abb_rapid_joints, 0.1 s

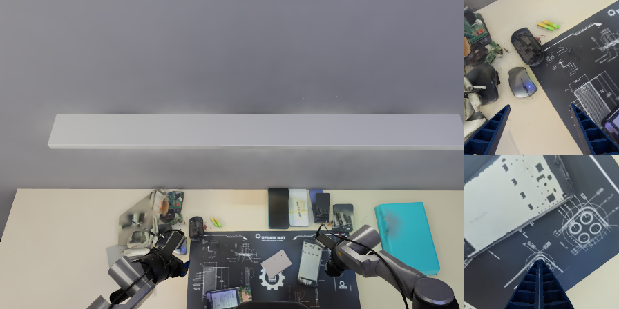R joints -55 -63 77 -82 104 -56 81, 355 -312 23, 0 1 -100, 72 -69 -1, 1. L joints -5 61 -23 -122 -134 -53 -102, 359 236 114, 47 -27 -84, -49 -87 0, 74. Camera 63 22 1362, 48 3 -87, 3 -100 -2
T_ROB_R: MoveAbsJ [-55.1,-63.2,77.5,-82.2,103.5,-55.7,80.8], vmax, fine, tool0;
T_ROB_R: g_MoveTo 1.2;
T_ROB_L: MoveAbsJ [-5.5,60.7,-23.0,-121.6,-134.3,-53.2,-101.7], vmax, fine, tool0;
T_ROB_L: g_MoveTo 74.4;

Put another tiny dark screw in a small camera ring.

T_ROB_R: MoveAbsJ [-54.2,-62.3,77.6,-80.5,103.5,-54.8,80.0], vmax, fine, tool0;
T_ROB_R: g_MoveTo 0.0;
T_ROB_L: g_MoveTo 75.7;
